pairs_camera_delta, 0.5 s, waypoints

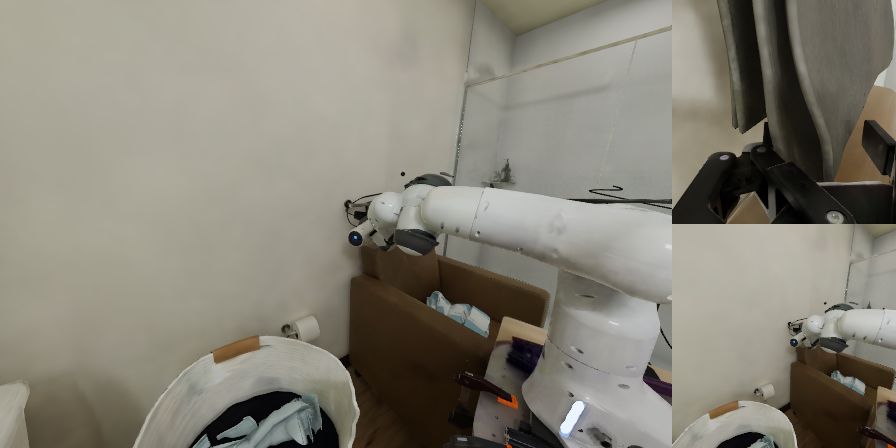R 223 21 1248, 41 -14 90, 91 11 -40, 66. Camera 446, 1 -97 -22

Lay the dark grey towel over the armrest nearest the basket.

position x=+12 y=-19 z=-7 rotation rx=-1.0 ry=-1.4 rz=-0.8 grip=-1
